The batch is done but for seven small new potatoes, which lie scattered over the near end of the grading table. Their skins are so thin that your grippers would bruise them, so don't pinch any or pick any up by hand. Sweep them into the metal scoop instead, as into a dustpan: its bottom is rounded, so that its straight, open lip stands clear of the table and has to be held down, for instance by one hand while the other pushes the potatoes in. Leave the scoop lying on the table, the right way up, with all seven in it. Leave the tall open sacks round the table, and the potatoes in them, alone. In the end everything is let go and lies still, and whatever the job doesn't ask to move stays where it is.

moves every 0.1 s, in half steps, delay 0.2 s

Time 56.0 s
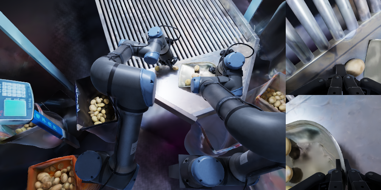C566 R613730385517593532593495464007 L551751411541591490588458479001

L522500496
L516500497
L514500499
L514500497
L514500499
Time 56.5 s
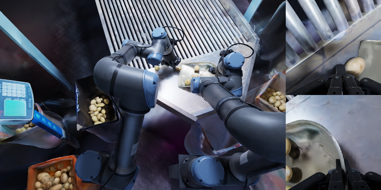C566 R613730385517593532593495464007 L556751410541591490588458479001

L512500497
L518500498
L522500496
R496498500500500504493 L527498494
R492496501 L527496494
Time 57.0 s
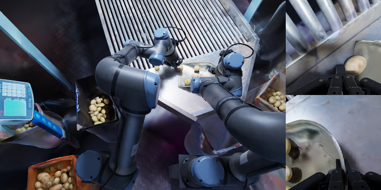C566 R613730385517593532593495464007 L559751409541591490588458479001

R486494505501500506493 L529490495
R481490506 L528488496
R477492508 L527486494
R477492508 L527486494
R481496506 L527486494
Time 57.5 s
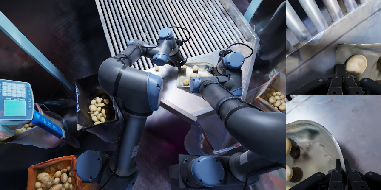C566 R611730385515594532593498464007 L564749408541591490588458479001

R484496505 L529486495
R490496503 L518492496
R496496502502500502493 L508488499
R500496502 L498484502
R500496502 L498480502
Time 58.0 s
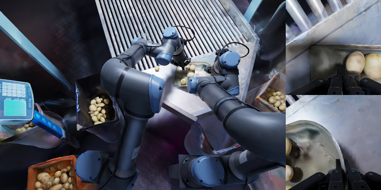C566 R607730386515594532593498464007 L569747407541591490588458479001

R502496502502500504493 L496478504
R502496502 L496480504
R502496502 L493480505
R500496502 L496482504
R500490502502500504493 L492478505
